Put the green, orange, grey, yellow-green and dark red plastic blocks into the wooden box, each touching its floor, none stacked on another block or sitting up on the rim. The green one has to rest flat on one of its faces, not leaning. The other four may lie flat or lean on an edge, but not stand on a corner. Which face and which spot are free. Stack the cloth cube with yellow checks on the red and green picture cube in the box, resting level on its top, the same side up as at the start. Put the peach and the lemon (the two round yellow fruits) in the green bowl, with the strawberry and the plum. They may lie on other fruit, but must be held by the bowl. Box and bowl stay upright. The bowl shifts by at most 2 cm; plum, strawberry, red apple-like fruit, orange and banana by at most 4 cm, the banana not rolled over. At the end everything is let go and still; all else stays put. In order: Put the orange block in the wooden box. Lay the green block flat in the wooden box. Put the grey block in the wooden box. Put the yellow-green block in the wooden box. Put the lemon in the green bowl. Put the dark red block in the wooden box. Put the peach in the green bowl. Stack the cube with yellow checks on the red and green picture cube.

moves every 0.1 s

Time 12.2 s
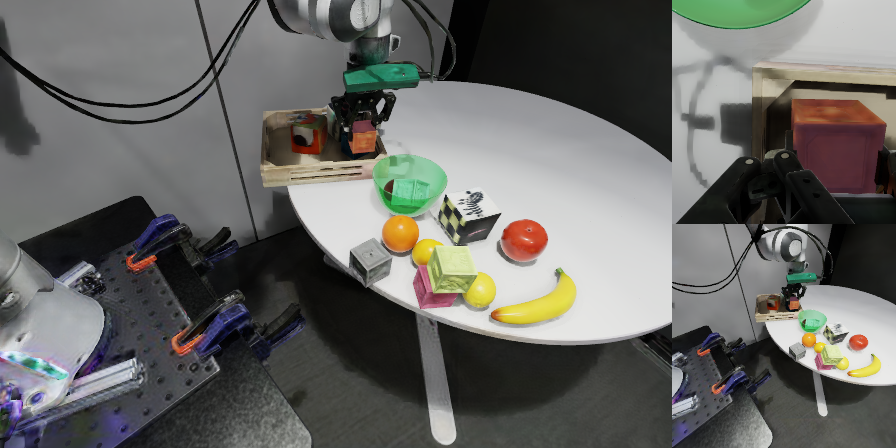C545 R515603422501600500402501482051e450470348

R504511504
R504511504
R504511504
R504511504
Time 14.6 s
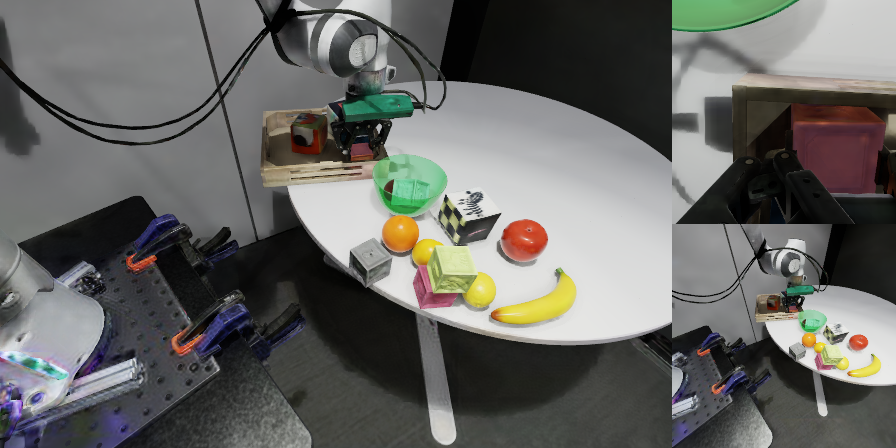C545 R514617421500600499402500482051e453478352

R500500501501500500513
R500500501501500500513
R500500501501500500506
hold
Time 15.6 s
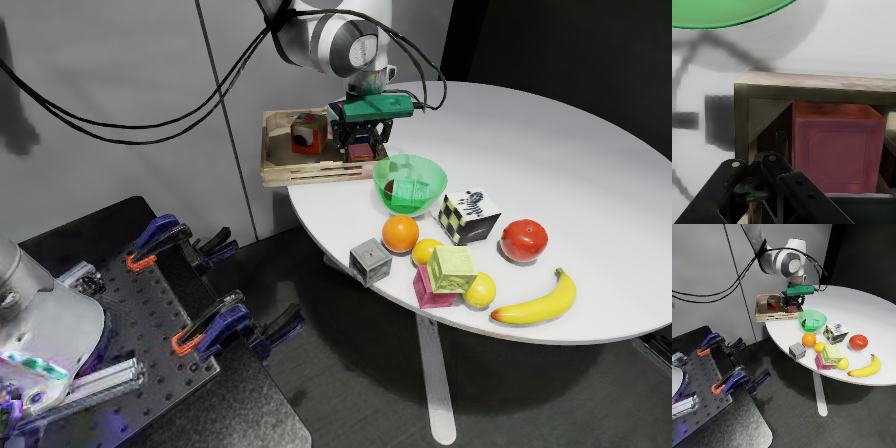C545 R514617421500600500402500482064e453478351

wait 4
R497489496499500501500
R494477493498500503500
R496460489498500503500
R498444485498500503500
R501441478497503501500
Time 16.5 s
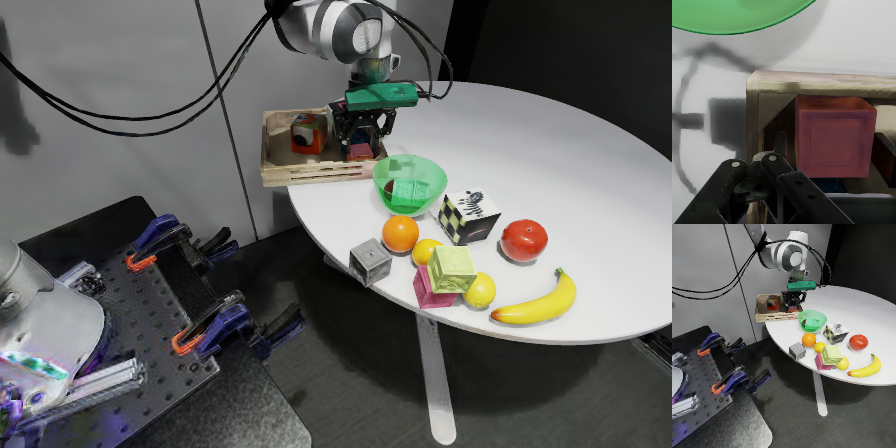C545 R516609421500600500401500483064e452474349

R503445472497506499500
R505457467496512496500
R508468463494518494500
R508478459492522493500
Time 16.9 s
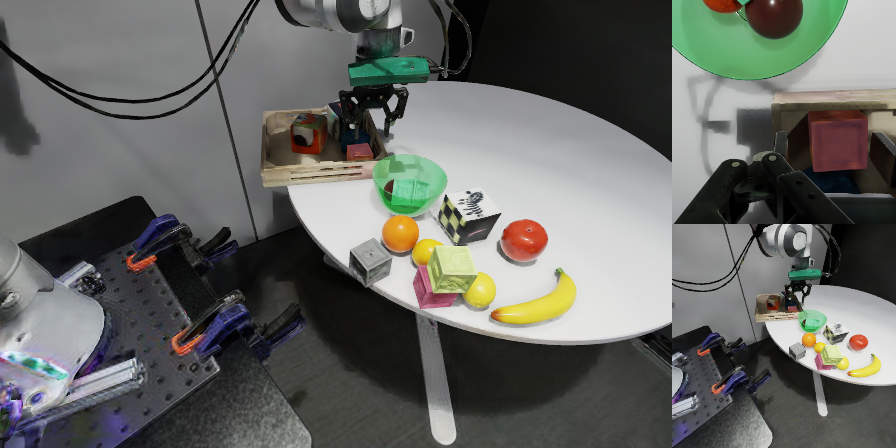C545 R520597413504600497400504494064e449466344

R508484458491524493500
R508488459491525493500
R509489459491525493500
R510489460491525493505
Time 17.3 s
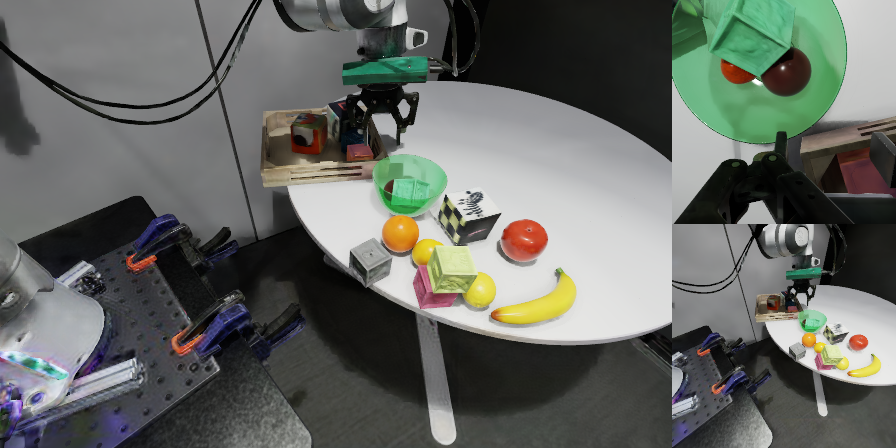C545 R525596403510599488402512517064e447463344

R511488461491525493505
R506488471493519495500
R504488474493517496500
R503489476493516497500
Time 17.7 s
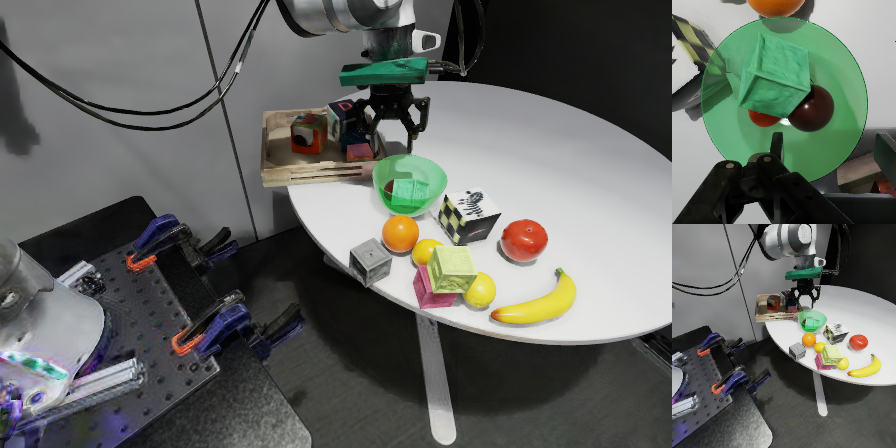C545 R529595394513597480408519535069e445463345

R504489477493516497500
R503490482494512497500
R505490486495511497508
R505491489495510498508
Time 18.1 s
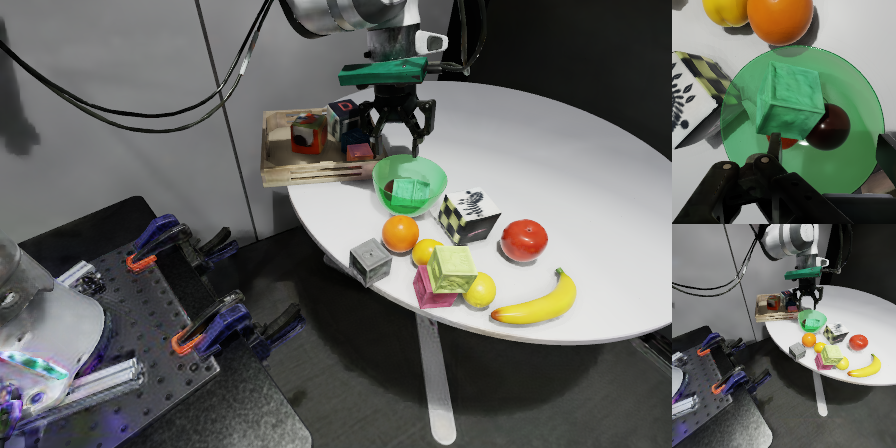C545 R531594389513596476413523544074e445463345

R505491490495510498505
R507492491495509498500
R508493492496509497500
R508494492496509497500
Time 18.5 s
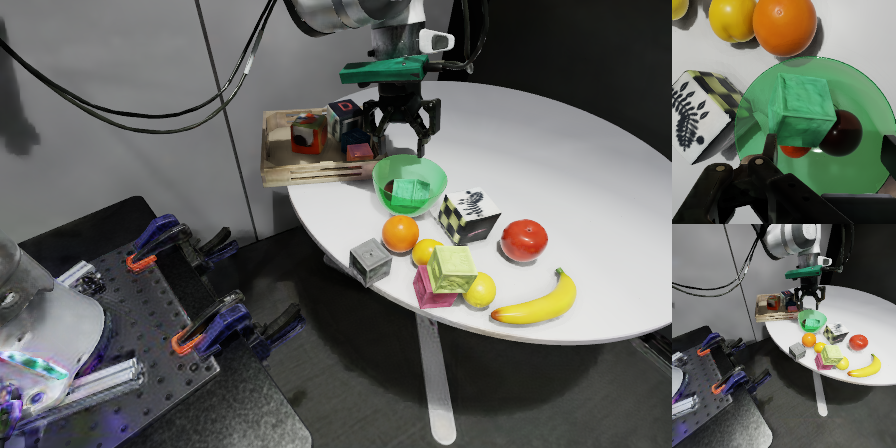C545 R533593387513595473417525550077e445463345

R507494494496507498500
R505495496496505499505
R503495498496503499505
R502495499497503499500
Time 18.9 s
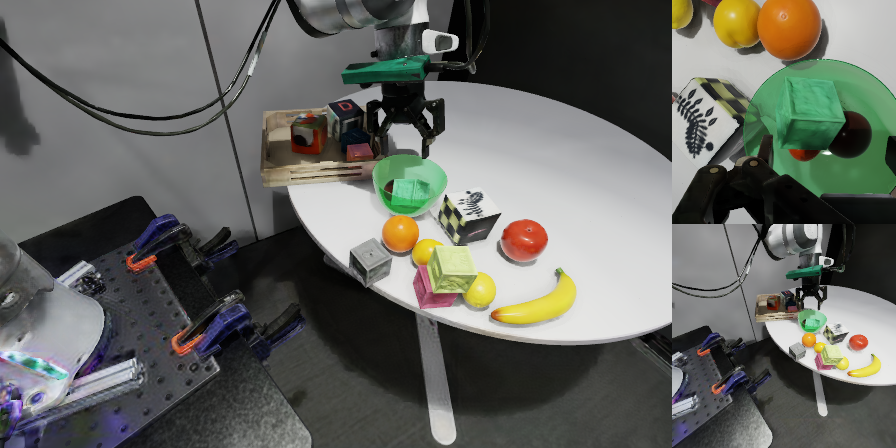C545 R534593386513595472419527553082e445464346

R501495499497502499500
R501495499497502500500
R501495500497502500500
R501497501
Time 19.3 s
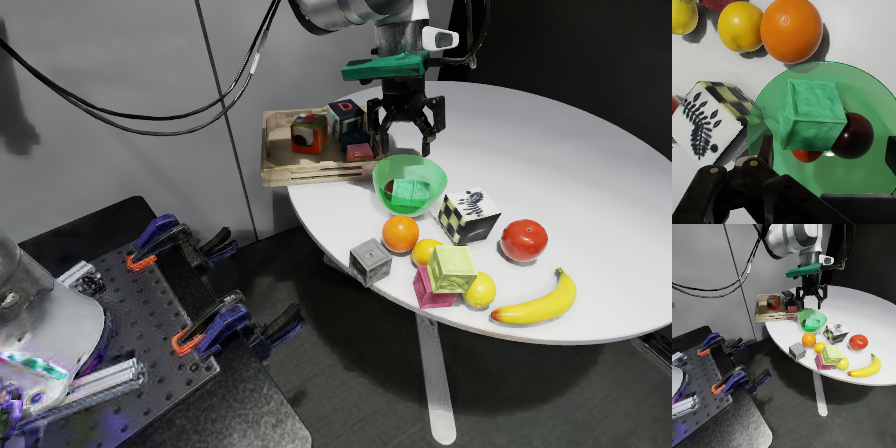C545 R534591385513594469420528554082e445464346

hold
hold
hold
hold
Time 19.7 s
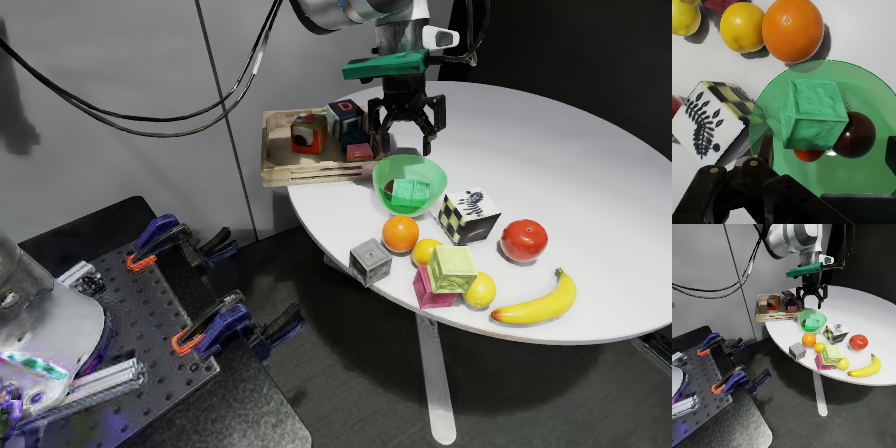C545 R534591386513594468421529554082e445465347

hold
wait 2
R499500500501500500506
R499500500501500500506
hold
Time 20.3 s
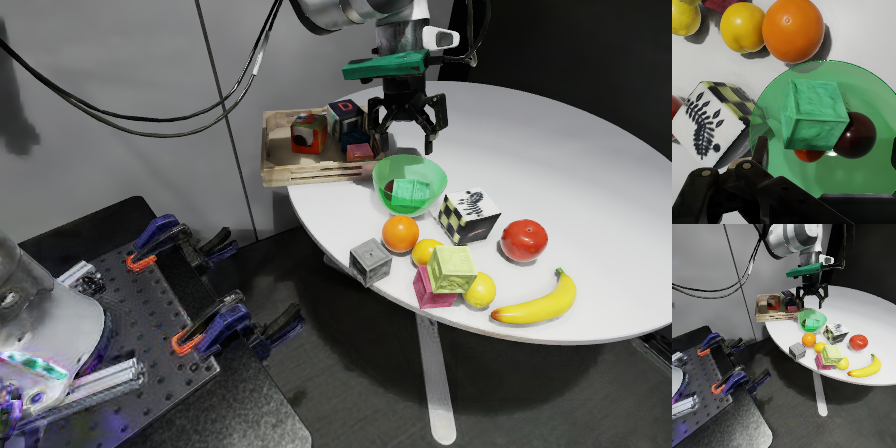C545 R534591385513594468421529554088e445465347

hold
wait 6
R502503503505498499500
R505507505508496498500
R505511502507497499500
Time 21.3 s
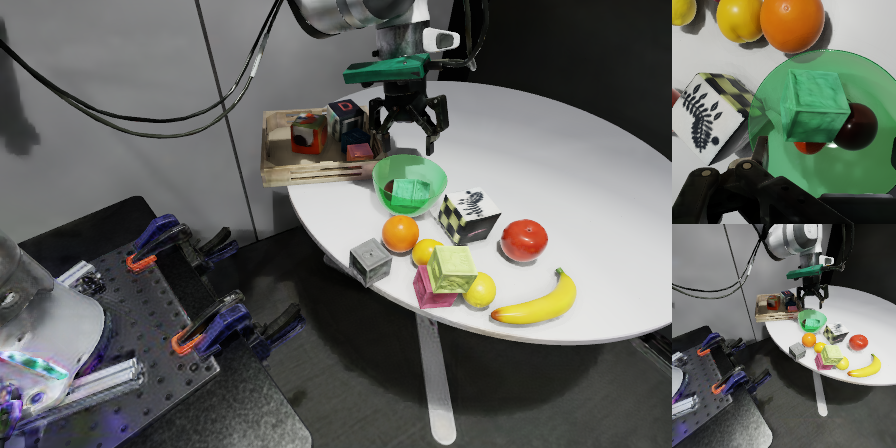C545 R536593387515595473421528555088e445465347

R502513498504497501500
R500514497502497502500
R500515498501497502500
R501517499501497501500
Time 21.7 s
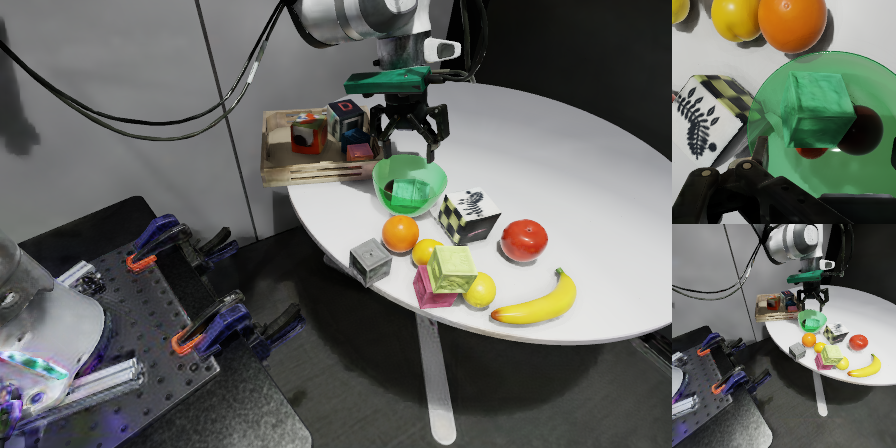C545 R536596385515596475421527555088e446465346

R502519499501497501500
R503521498501497501500
R503521498500497502500
R503521498500497502500
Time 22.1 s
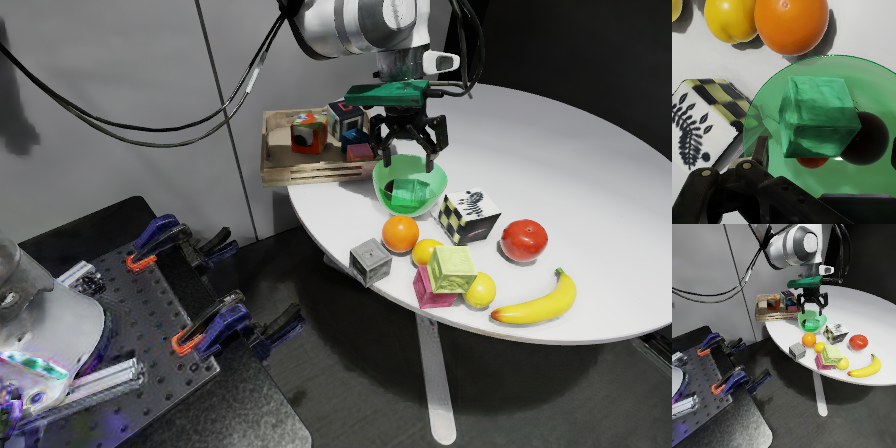C545 R536600384515596475421527556088e447467347

R504520499500497502500
R504516501500497501500
R503514500500497502500
R502512499499497502500
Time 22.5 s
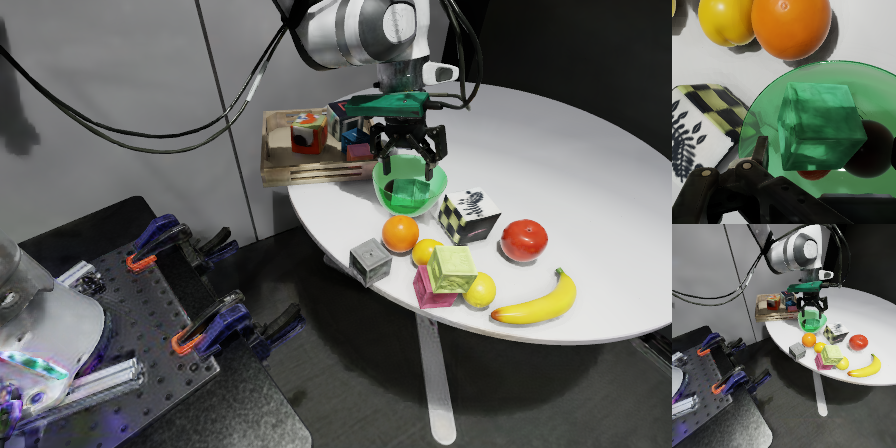C545 R536604382515596475421527555088e448468348

R501511498499497502500
R501511497498498502500
R500512496498498503500
R500510497498498502500
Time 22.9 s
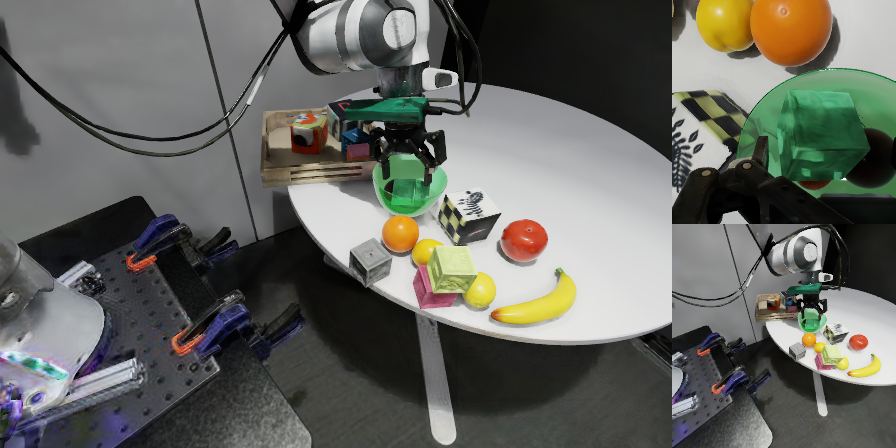C545 R536606381514595474421527555088e449469348

R501508498498498502500
R501506500499498502500
R502505501499497502500
R502504501499497502500
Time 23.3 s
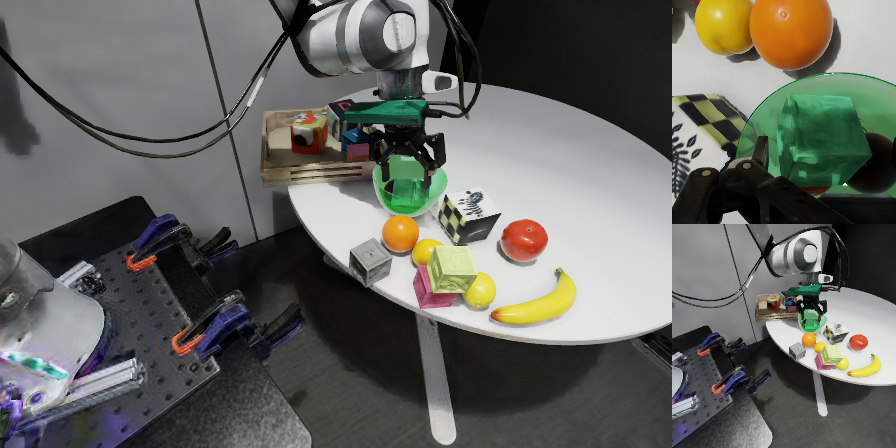C545 R536606380514595473421527555088e449470348

R502504501499497502500
R502504501
R502503502499499501460
R501502502499500501460
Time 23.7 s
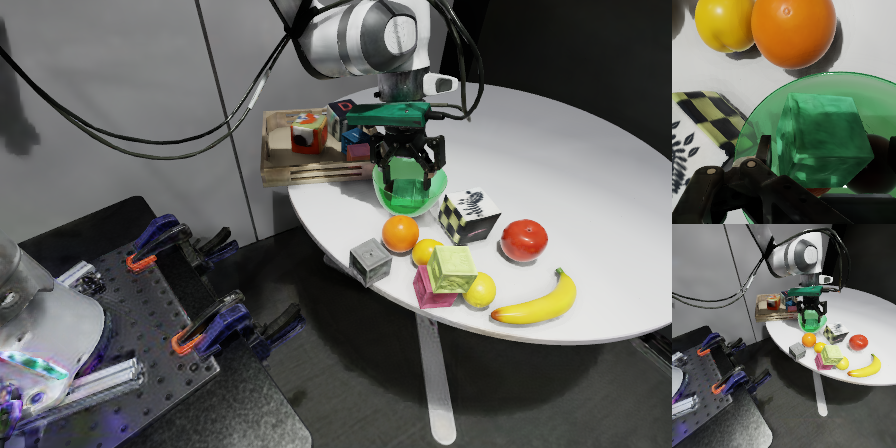C545 R536607380513595473420526553079e450470348

R501501501500500501460
R500500501500500500460
R500499500500500500460
R499499499500500500460
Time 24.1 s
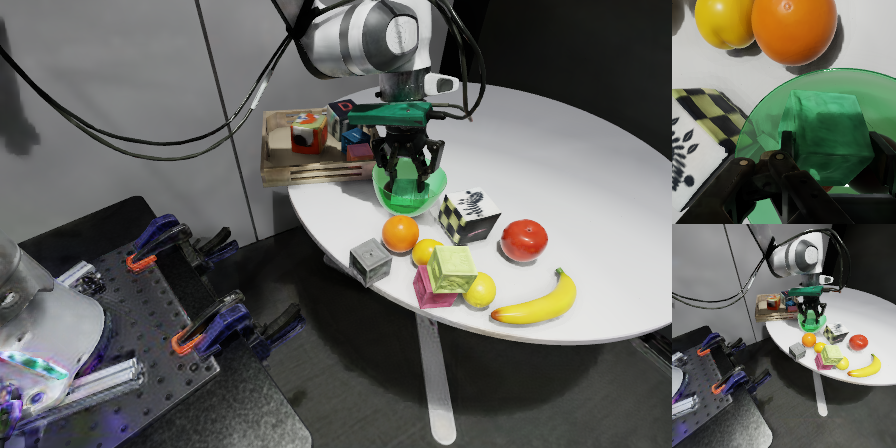C545 R537607381513595473419526553056e450471349

R499500499500500500460
R499500499500500500460
R499500499500500500460
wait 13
R498488496499501501490
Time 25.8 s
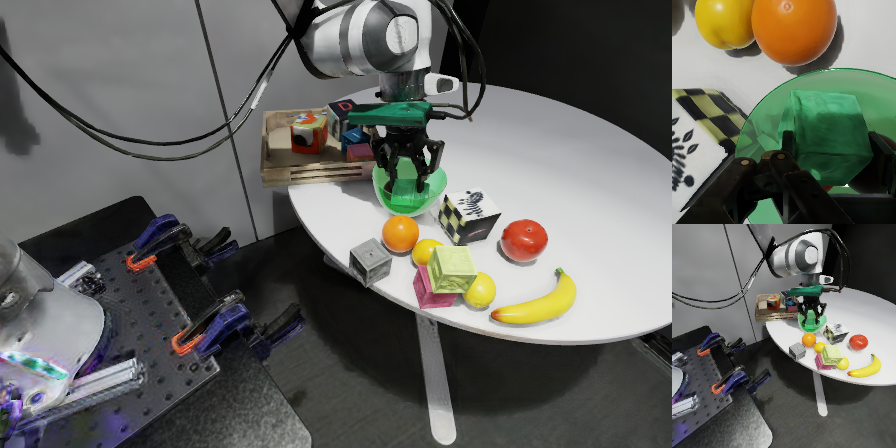C545 R537607381513595473419526553055e450470348

R498475493498501502490
R499457495498501502490
R501441500
R496436511502497498490
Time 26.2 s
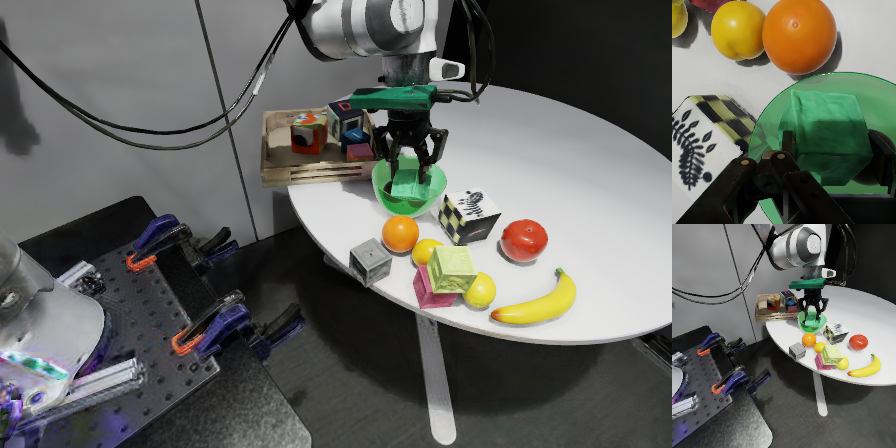C545 R536599380511595472420525554055e448466346

R491437521505495497490
R479450526510489495490
R470463528513485495490
R475478519511487496490
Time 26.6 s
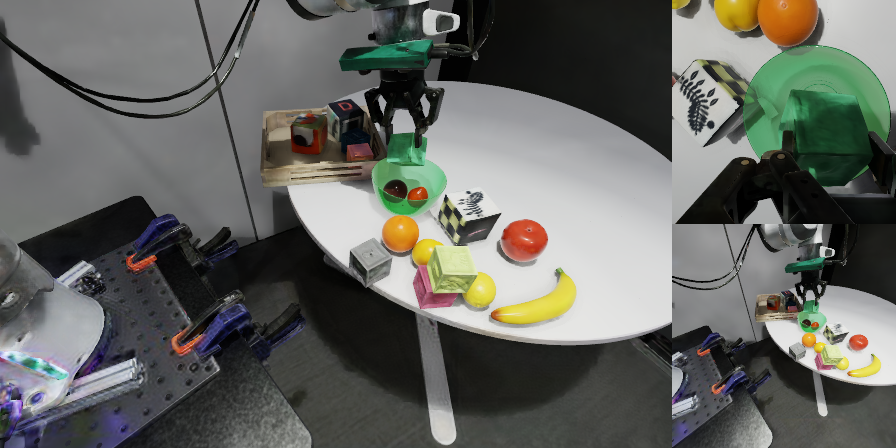C545 R532585389515597483416522549055e442457340

R471486518513486496490
R470490521515483495490
R464492524517481496490
R459492525518481498490
